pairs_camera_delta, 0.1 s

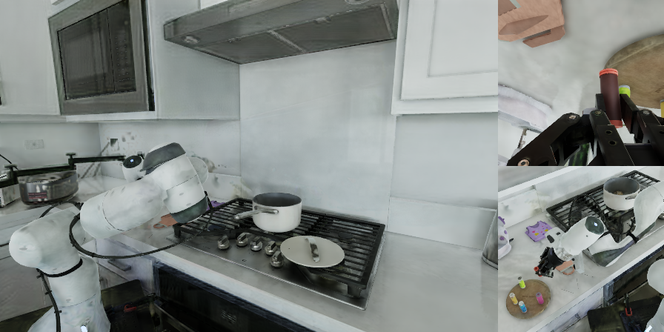R -504 189 1239, -15 61 78, -89 27 -38, 19. Camera 465, -1 -99 -17

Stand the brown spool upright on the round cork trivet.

position x=-18 y=-2 z=-8 rotation rx=+0.4 ry=-0.9 rz=+5.5 grip=-19
